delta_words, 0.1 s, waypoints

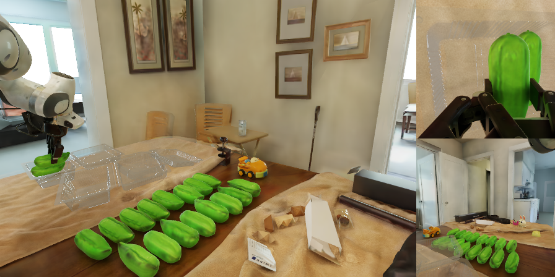R -620 337 976, -36 92 15, -61 -35 71, 46. Camera 435, 0 27 96, 100 2 0

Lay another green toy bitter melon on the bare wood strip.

R left 2 up 21 near 19 tipnear 2 ccw 1 tipleft 1 close 40
